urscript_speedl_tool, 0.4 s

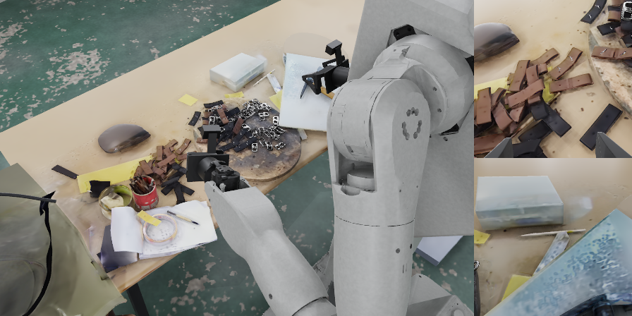R 239 910 1127, -62 37 69, 75 2 66, 89. L -100 911 786, -35 48 80, 93 25 26, 46. Camera 1049, 0 76 65, 100 0 0

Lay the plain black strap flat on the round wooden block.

speedl(in_tool([0.000, 0.000, 0.000, 0.00, 0.00, 0.00]), a=5) # right
rq_move(3) # right
speedl(in_tool([-0.006, 0.022, 0.000, -0.40, -0.11, 0.58]), a=5) # left
rq_move(125) # left
